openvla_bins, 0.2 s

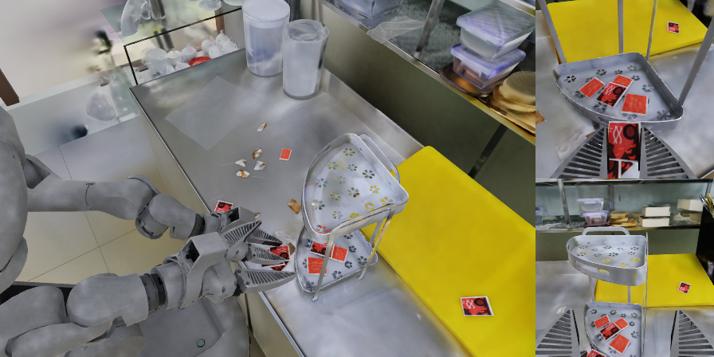R 11 141 743, 78 -14 61, 53 68 -51, 119. L 26 189 976, 75 33 57, 13 77 -63, 39. Camera 983, 0 -63 -78

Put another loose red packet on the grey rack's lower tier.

128 128 128 128 128 128 252 161 135 122 127 133 133 75
